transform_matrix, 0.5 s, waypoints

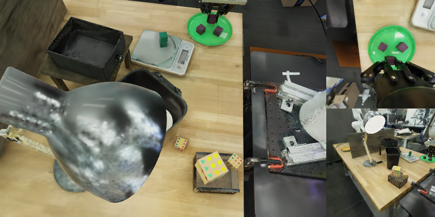R 333 -398 39, -2 1 -100, 100 1 -2, 26. Camera 439 331 691, 4 -44 -90, -99 -13 2
matrix: -0.015 1.000 -0.023 0.333 1.000 0.015 0.010 -0.398 0.010 -0.023 -1.000 0.039; gripper: 0.026

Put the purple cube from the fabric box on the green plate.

matrix: -0.036 0.999 -0.005 0.340 0.999 0.036 0.000 -0.410 0.000 -0.005 -1.000 0.033; gripper: 0.000
